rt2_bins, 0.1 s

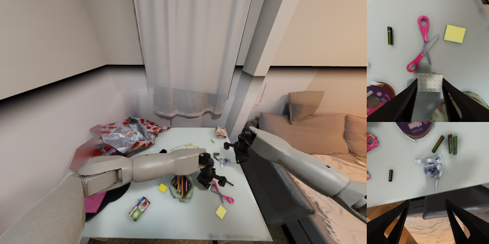R 580 -298 109, 0 0 -100, 96 -26 0, 77. L 436 -90 57, -19 -24 -95, -80 60 1, 49. Base. Camera 154 59 733, 79 0 -61, 1 -100 0

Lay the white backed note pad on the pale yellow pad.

0 129 133 126 128 129 129 39 116 123 127 127 129 123 132 128 128 128
